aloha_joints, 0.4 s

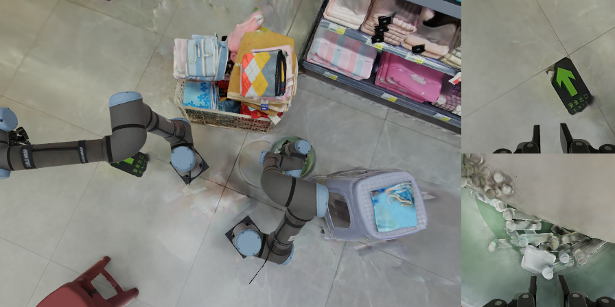R joints -55 -126 -119 -23 103 95, 469 -11 93, -10 19 -98, -87 -50 -1, 24. L joints 62 -106 -55 -109 90 62, -456 647 633, 0 1 -100, 100 0 0, 23. Camera 52 -56 1709, 11 14 -98, 78 -63 0
[1.078, -1.854, -0.954, -1.904, 1.569, 1.074, 0.27, -0.955, -2.198, -2.081, -0.406, 1.797, 1.659, 0.27]

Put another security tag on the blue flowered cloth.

[1.078, -1.854, -0.954, -1.904, 1.569, 1.074, 0.27, -0.953, -2.208, -2.084, -0.396, 1.798, 1.661, 0.27]
